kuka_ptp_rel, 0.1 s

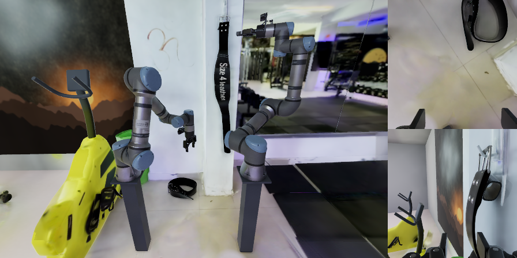R joints 39 -23 -69 -88 34 1, 419 -339 1479, 30 96 0, 96 -30 -1, 39. L joints -124 -106 -124 -40 90 -92, 316 15 661, 0 0 -100, 85 -53 0, 88. Camera -843 -76 1275, 93 5 -35, 4 -100 -4

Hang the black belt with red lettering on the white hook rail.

R: GRIP(39.9)
L: PTP_REL {A1 0.11, A2 -1.35, A3 0.80, A4 0.48, A5 0.14, A6 -1.18}
